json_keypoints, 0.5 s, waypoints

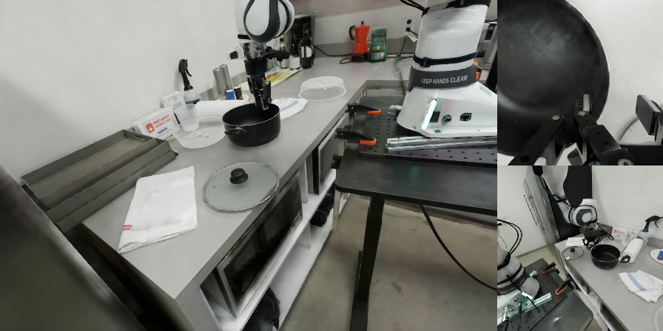R 499 -43 167, 0 1 -100, -79 61 0, 50. Camera 113 729 472, 46 -71 -54, -88 -43 -18
{"arm": {"points": [498.8, -43.7, 286.8, 526.9, -64.4, 166.8, 471.7, -21.6, 166.8]}}

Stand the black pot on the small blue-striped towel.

{"arm": {"points": [495.4, -42.6, 194.5, 523.0, -63.3, 74.4, 467.7, -20.4, 74.7]}}
